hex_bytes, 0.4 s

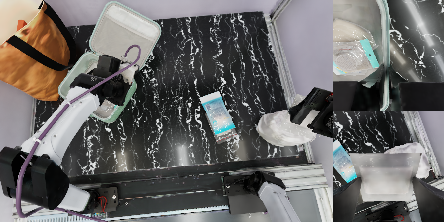R 398 497 105, 21 75 63, 95 0 -31, 85. L -179 690 210, 16 95 27, 87 0 -49, 7. Camera 768, 0 97 23, 100 0 0

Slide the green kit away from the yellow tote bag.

80080080080080080017B7EC9667EC8237FB7B9FFF
